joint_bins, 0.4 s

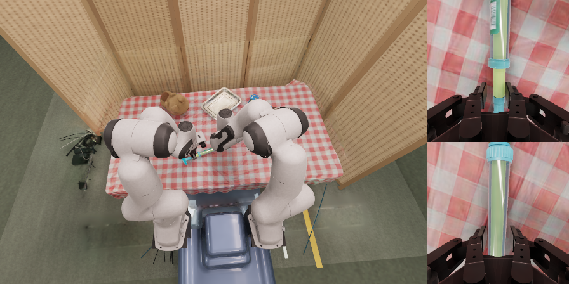R joints 18 21 6 -140 -5 160 51, 431 -41 26, -2 0 -100, -92 -39 1, 33. L joints 5 10 -17 -159 16 169 -5, 363 147 31, 1 -1 -100, -92 -38 0, 28. Camera -187 18 1212, 48 0 -88, -1 -100 -1

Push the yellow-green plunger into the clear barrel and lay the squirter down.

127 119 130 126 132 120 126 164 140 115 112 125 112 118 141 145
